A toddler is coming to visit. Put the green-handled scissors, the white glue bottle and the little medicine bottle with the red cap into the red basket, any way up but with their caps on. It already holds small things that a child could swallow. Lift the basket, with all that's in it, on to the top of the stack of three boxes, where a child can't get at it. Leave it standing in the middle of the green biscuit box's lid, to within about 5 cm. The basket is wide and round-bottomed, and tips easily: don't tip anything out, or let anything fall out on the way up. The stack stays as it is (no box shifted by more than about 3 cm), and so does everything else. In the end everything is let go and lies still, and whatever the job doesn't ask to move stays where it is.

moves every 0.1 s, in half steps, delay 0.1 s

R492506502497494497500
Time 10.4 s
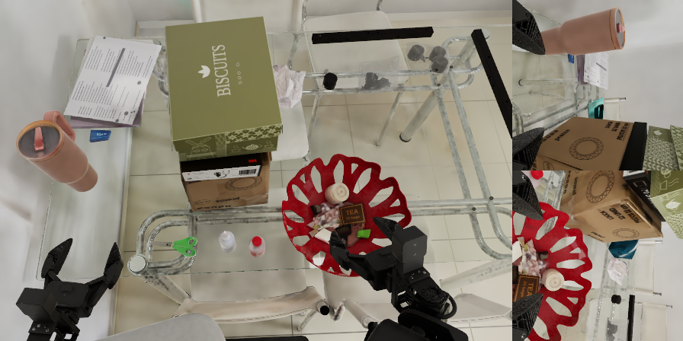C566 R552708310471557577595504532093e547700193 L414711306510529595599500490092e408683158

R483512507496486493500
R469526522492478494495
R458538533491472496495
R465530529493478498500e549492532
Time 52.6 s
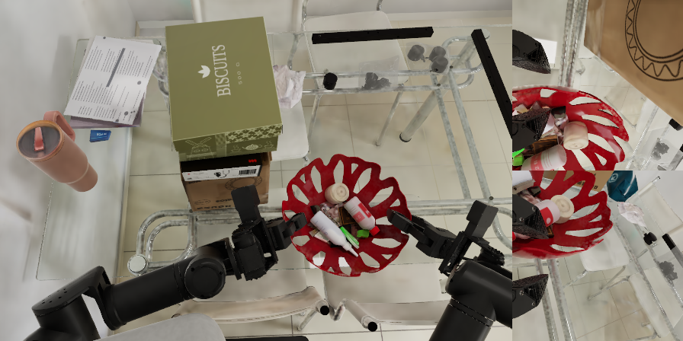C566 R590743326464562570586551500043e567696219 L524743324541573554586449504042e418690255

R498502499500500500463 L500500500500502500464
R499502498498500501482 L500500500500500500483
R496500499 L502498499500500500495
R496500499 L502498499500500500495
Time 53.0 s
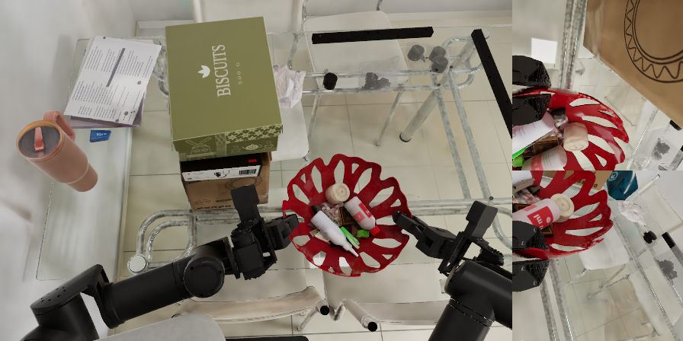C566 R590743326465562570586550499006e567696219 L524743324541574554586449504006e418689256

R496500499 L502498499500500500495
R496500501
R496500501
R496500499
R496500499
R496500501
R496500501
R496500501
R496500499
R499490498 L506488498
R502478499 L508476498
R509456502 L515456500
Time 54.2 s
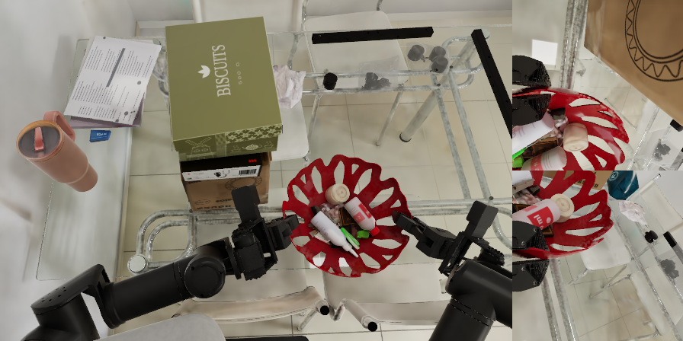C566 R590743326464563569586551498006e568695219 L524743324540574553586450504006e418689256

R514440506 L520438505
R520420513 L526420511
R524410518 L529410514
R528398525 L533398522
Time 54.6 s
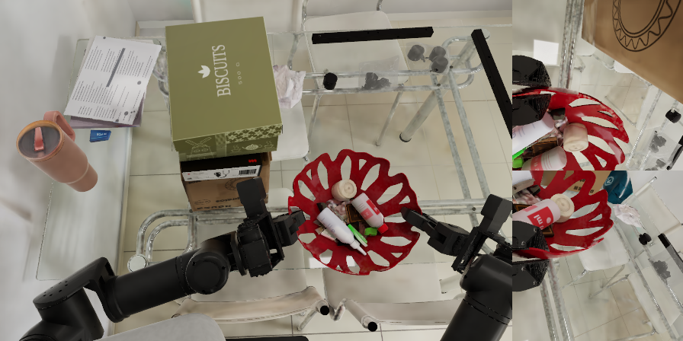C566 R593732326464564568586551498006e573692221 L527732324540575553587450504006e421686259

R529392527 L533392526e525454545
R525388530 L532388530e525446549
R522390533 L528388533
R523392531 L528390531
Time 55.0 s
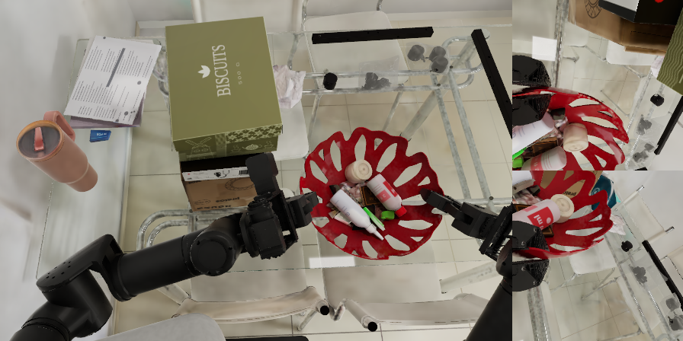C566 R599712331464563569586551499006e584683227 L532712329540575553587450505006e425677268

R521386529e578402509 L526388532
R516380533e563404517 L521386536
R509388533 L513388538506504500494
R499396534502500501496 L503394539
